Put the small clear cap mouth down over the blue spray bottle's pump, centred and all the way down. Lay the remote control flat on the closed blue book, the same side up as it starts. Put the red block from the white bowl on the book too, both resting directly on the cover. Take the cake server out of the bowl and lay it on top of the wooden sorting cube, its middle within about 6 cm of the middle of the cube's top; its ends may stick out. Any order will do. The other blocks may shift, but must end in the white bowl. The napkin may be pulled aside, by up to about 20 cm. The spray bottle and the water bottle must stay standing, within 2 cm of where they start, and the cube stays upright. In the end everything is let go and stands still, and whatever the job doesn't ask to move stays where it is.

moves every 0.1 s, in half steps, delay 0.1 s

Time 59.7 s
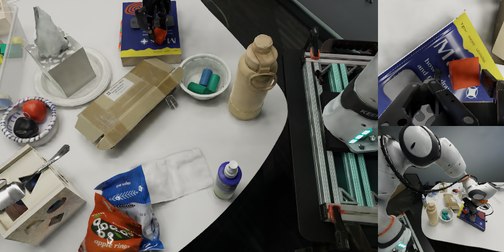C563 R476666414506596472448479417059e544535364

R507488495
R508490496
R509494495
R512496495
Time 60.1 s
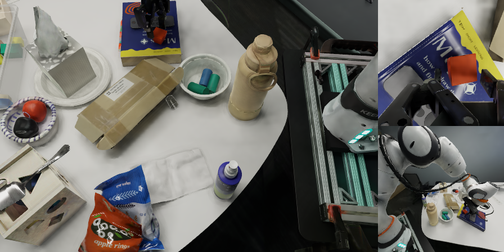C563 R476665415505596472447479418059e544535364

R511498493
R509500495
R505500497
hold
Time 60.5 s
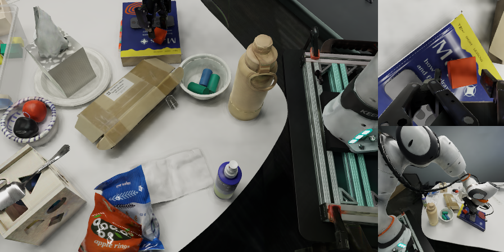C563 R477664414505596471447479418059e545534364

hold
hold
R501482498
R500464500
R506438484504502501500
